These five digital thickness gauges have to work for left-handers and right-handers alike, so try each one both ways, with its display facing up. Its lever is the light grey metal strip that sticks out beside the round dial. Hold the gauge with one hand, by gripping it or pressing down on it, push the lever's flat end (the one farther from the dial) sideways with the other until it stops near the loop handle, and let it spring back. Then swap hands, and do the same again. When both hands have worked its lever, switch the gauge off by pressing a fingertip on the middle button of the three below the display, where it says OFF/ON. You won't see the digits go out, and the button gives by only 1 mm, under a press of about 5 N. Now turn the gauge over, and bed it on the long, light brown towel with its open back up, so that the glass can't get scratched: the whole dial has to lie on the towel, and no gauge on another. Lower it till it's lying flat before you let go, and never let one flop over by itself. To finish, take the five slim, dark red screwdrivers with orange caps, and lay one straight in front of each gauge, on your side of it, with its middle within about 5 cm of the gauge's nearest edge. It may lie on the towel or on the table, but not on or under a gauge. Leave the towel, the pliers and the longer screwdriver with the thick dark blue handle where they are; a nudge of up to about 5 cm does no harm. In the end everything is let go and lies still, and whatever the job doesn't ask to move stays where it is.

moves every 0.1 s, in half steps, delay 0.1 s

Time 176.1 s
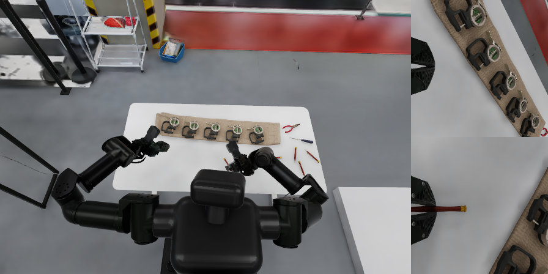C560 R538817387479591537587500549010e612750318 L455796408549574547569500428000e386715308

R478516503
R484518504
R486516502
R492508501
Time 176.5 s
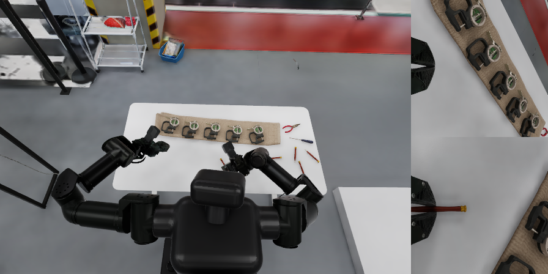C560 R534820387479590537587500549010e608752319 L455796408549574547569500428000e386715308

R498508500
R500512500
R500516500
R500516500
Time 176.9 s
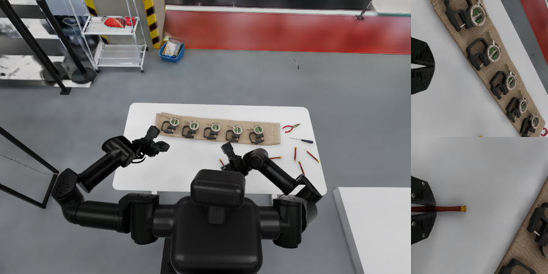C560 R533822387479590537587500549010e608752319 L455796408549574547569500428000e386715308

R500510500
R500504500
hold
hold
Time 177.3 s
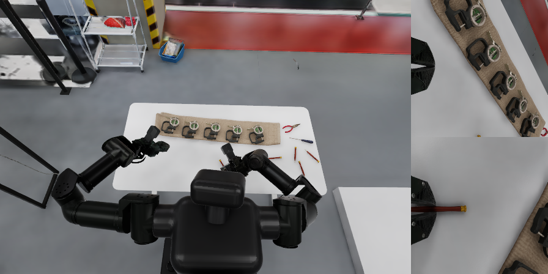C560 R533824387479590537587500549010e607752319 L455796408549574547569500428000e386715308

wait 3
R500500500500502500514
R500500500500502500508
R500500500500500500506
hold
hold
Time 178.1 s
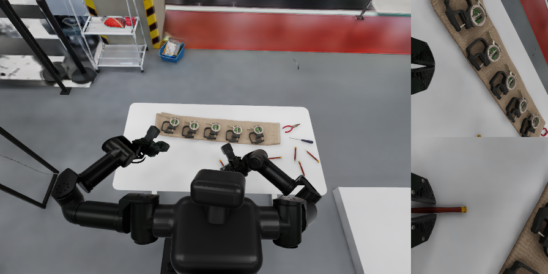C560 R533824387479590537587500549017e607753319 L455796408549574547569500428000e386716309

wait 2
R500476500 L514502496501512504528
R500452500 L527504494501524508528
R517438507504506501500 L549506491502530510523
R540440510507512503500 L559508489502532510509
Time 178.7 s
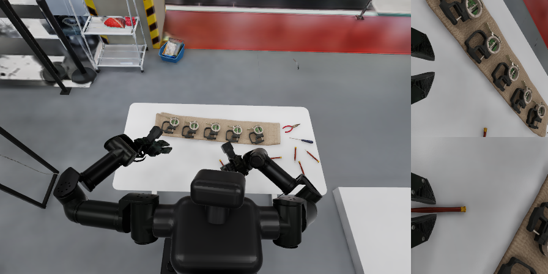C560 R533818387480590537588500548017e608752319 L458797406551576541561503421023e387717311

R539462506504510501500 L549504491501524506500
R547486505504510499500 L544504493501522506500
R561498505506512501500 L549506491500528510500
R563502505504510499500 L549506491499524508500
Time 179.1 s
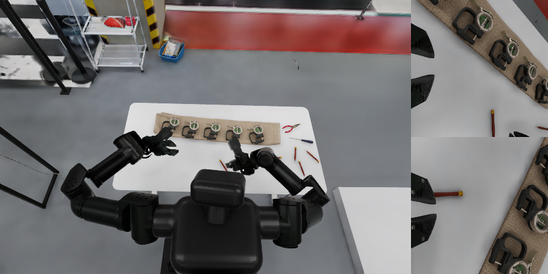C560 R542811389482589543591499541017e614749316 L468799404553579531544506410028e391721316

R565504504504510499511 L549504492501524506500
R568502508506512501511 L551508488501528508500
R565502502506512499508 L545506491501524508500
R563502503504512499500e527486462 L545506491501524508500
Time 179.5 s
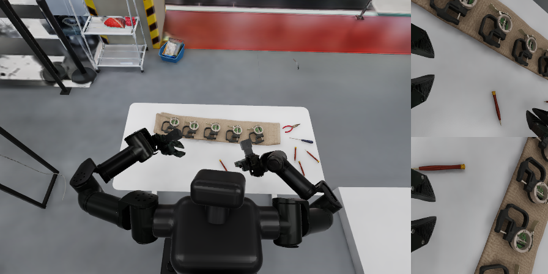C560 R555811391485587548594498533025e622745308 L477800402553582522526509404028e395725323

R567502504504512501500e526484460 L549508491502528510500
R561502505506512499500 L547506491501524508500
R563502503506512499500 L547506491501524506500e531518532
R565502502504512501500 L549508491499528508500e536518535
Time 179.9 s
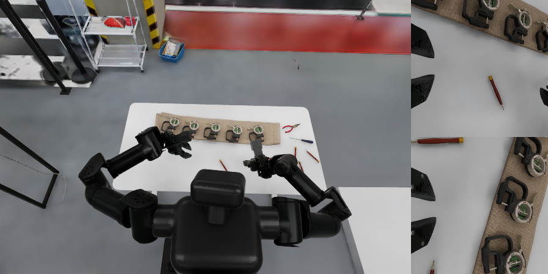C560 R567811393489585552597498525027e627741301 L486802399551585513508511401028e400727329

R565504504504510499500 L547506491499524508500
R563504503504510499500 L545506493501524508500
R571504503504514499500 L549508491501528508500
R565504504504512499500 L545506489501524508500
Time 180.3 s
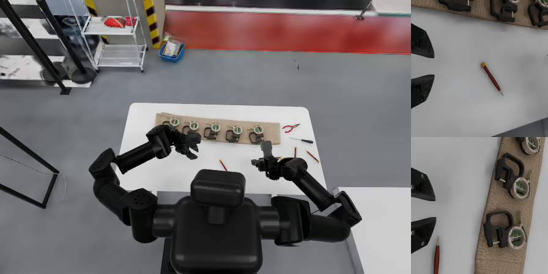C560 R580811394492582556599498517027e632736296 L496803397547588503488510401028e407729336

R563504503504510499500 L545506491501524508500
R569504504506512499500 L549508491502528510500
R565504502504512497500 L545506491501526508500
R563506501504512499500 L544506493501526508500
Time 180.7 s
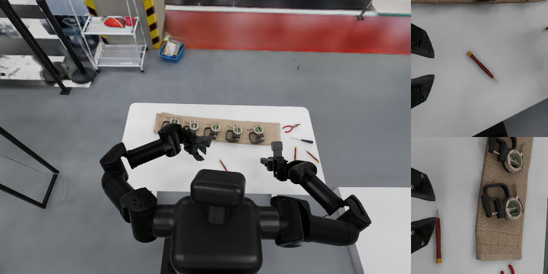C560 R593811396497580560600497508027e636730291 L505805394542591496469510405028e415729343

R568502506506512501500 L547508493500528510500
R565504502504510499500e507488479 L545506491501524508500
R563504503504510499500e503492481 L544508493501524508500
R567504504504514501500 L545510491500528510500
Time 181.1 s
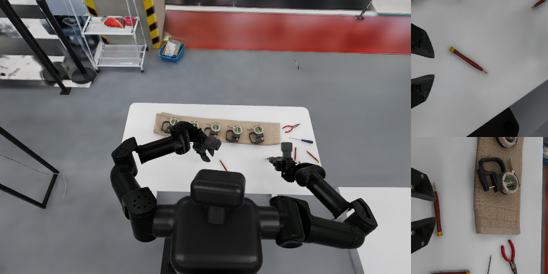C560 R605811398502577563600498500027e638726287 L514806392535593489452508413028e425729350

R561506501504512499500 L545506491501524508500
R561504503504512499500 L542506494501524508500e555504518
R567504504504512499500 L545508491502528510500e565504518
R561502505504510499500 L547506491501522508500
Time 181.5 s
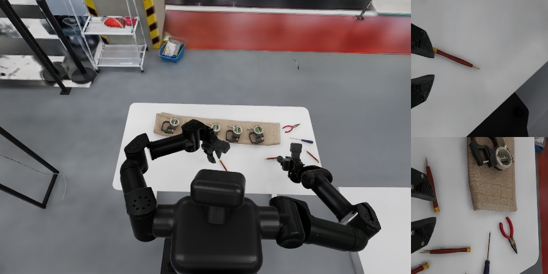C560 R618811399507575566600499491027e639724285 L523808390526595483435504424028e436728354

R553502504504510499500 L532506495501518508500
R549502503504510499500 L520504499501516506500
R543502504504508499500 L516502500501514506500
R535502501502506502500 L512502500501512504500
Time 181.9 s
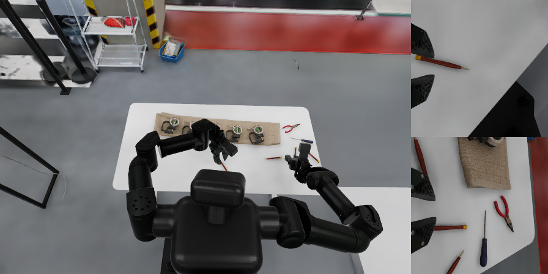C560 R629811401512573568599499484027e639723283 L530809389519596480426501433028e445728357

R526502500 L512502498501510504500
R516502500e495512493 L504502501
R512500502502504500500e495514493 L504498501
R512502502504506501500
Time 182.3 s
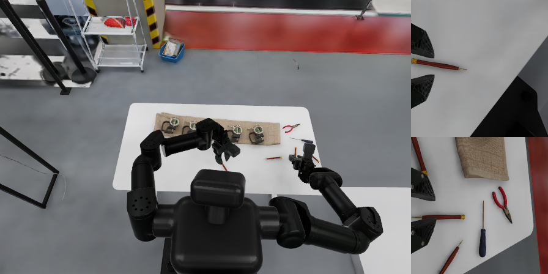C560 R634811401513572568598499482027e639724283 L531810389516596479422500437028e449727358

R514504500
R514504498500504500500
R514500500502506500500
R512500502
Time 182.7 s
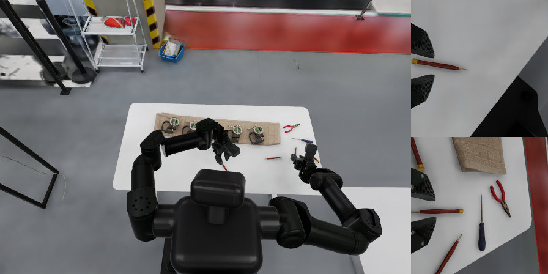C560 R637811401516571569598500478027e638725282 L532809389516597480422500437028e449727358

R506502499
hold
hold
hold
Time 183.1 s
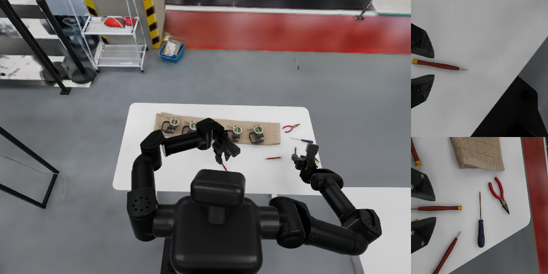C560 R638811401516571569597500477027e638726282 L532809389516597480422500437028e449727358

R500512510 L504516497
R503520522 L505530493
R505540532 L508552489
R506552540 L510566488
R500552526 L506558489
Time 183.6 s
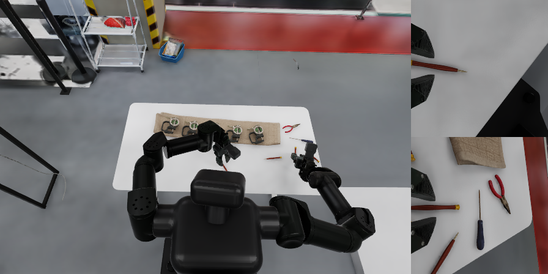C560 R639817406516571569597499477027e636731285 L533816388516597480422500437028e451730357

R496540513 L501544492
R497522505 L500522498
R498508500 L502510498
R500500502500500500473 L504502499500500498473
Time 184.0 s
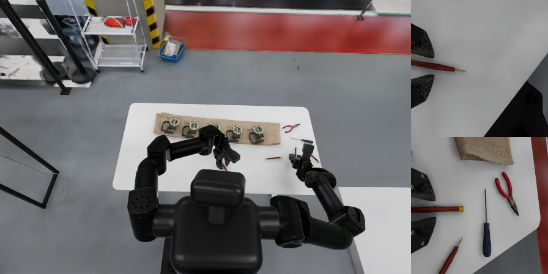C560 R639824408516571569597500477027e632737288 L533824387516597480422499437028e454733356

R500500502500500500473 L502500498500500498473
R500500500500500500481 L500500498500500500481
R498502498500500500491 L500500500500500500491
R498502500500500500491 L502500500500500498491
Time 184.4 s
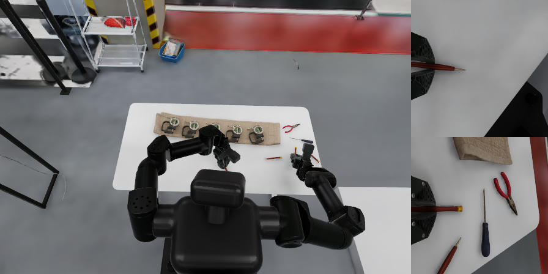C560 R639824409516570569597500477010e632737289 L533824387516597480422500437010e454733355

R498502500500500500491 L502500498500500498491
R498476498 L500476500
R500452498 L500452500
R479428507503488495491 L488430512504494499491
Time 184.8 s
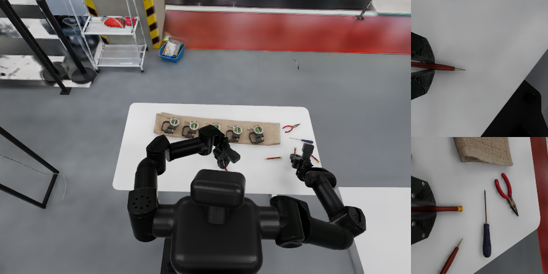C560 R638822408516571569597501477010e633735288 L533821387516596479422500437010e452732356

R453422511507476493491 L474424518506490497491
R433452510505474493491e509484491 L465452522506490497491e449494496
R430484509505478493491e495508497 L463482522506490497491e458506490
R425498509505478495491 L462500516504488497491
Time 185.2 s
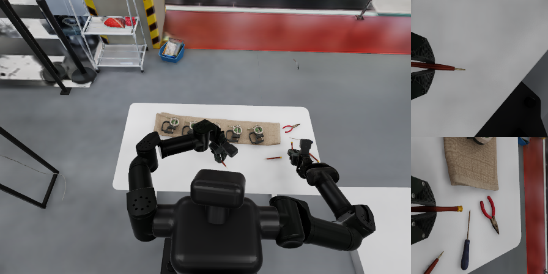C560 R629810410509568573600496491010e636729287 L528810390518597484426503432010e444729356

R453498507504486497491 L477500512502492498491
R455494509504488497491 L480498513502494498491
R439496511505482495491 L470498517504492497491
R421496512505478495491 L459500520504488497491
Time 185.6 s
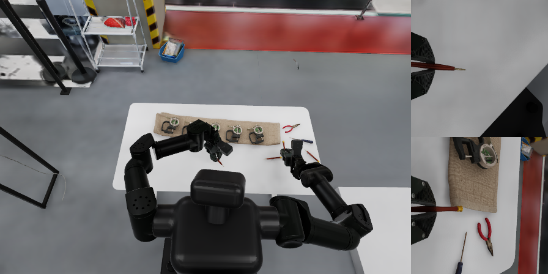C560 R618810411503566575600493502010e635731287 L522810393521597487431505428010e439729355

R453498507504486497491 L477500512502494498491
R453496509504486497491 L478498513504494497491
R439496511505482495491 L470498517504490497491
R421496512505478495491 L459500522504488497491
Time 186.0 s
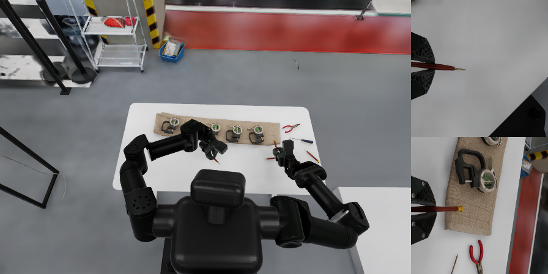C560 R607811412496564577598490514010e634733289 L516810396523597490435507424010e433729353

R453496507504486497491 L477500512504494497491
R453494509504486497491e488518504 L477498512502494500491
R439494511505482495491e485524508 L470498517504492497491
R421492512506480497491 L459498524506488497491
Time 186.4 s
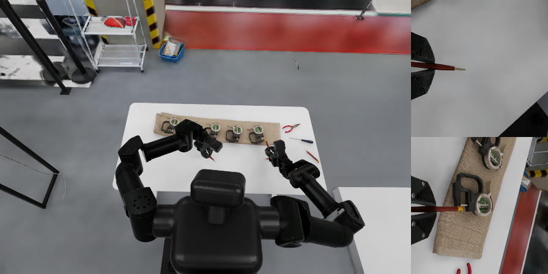C560 R595811414488563577595486526010e632737291 L510810399524597494440510421010e428729351

R423496512505478495491 L459500520504488497491
R423496512505478495491 L463500520504490497491
R423494512505478495491 L461498520504488497491
R423494512505478495491 L463498520504488497491
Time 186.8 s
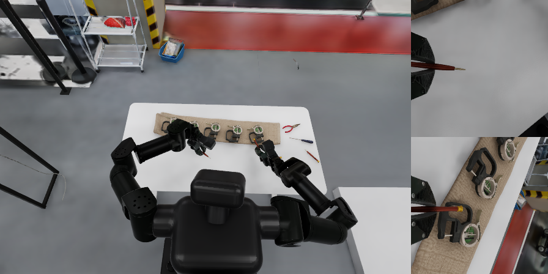C560 R580811415479561576590481540010e629741294 L501811404526597499447513416010e422729348

R423494514505478495491 L463498520504490497491
R423494512505476495491 L461500520504490497491
R455494509504486497491 L477500512504494497491e486508486
R457496509504488497491e482518513 L477498512504494497491e488510486
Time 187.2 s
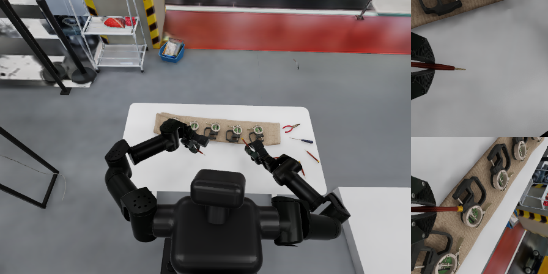C560 R565810417469559574582477553010e626744299 L494811408527596503453516413010e418728346

R441498511505482495491e477522520 L472498512504492497491
R423496512505478495491 L459498522504488499491
R425496513505478495491 L461500522504488497491
R425496513505480495491 L459500522504488497491
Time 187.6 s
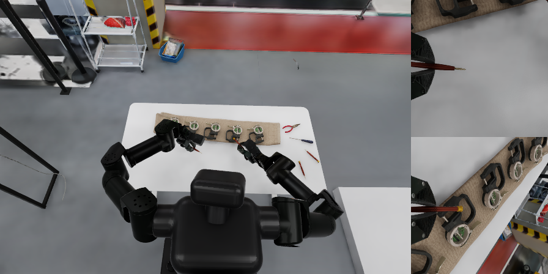C560 R553810419461559571573472562010e622747304 L488810411528596507459519411010e414729343

R425496511505480495491 L457500521504488497491
R425496511505478495491 L461498520504488497491
R427496513507478495491 L459500520504488497491
R425494513507478495491 L459500522504488497491
